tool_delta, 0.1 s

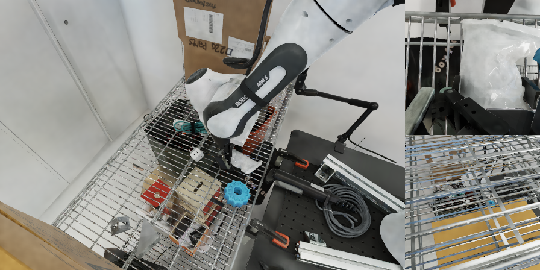R 120 649 398, 41 89 -20, -45 1 -89, 79. Camera 679, 0 78 62, 100 0 0

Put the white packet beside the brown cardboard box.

R527550448491499513460
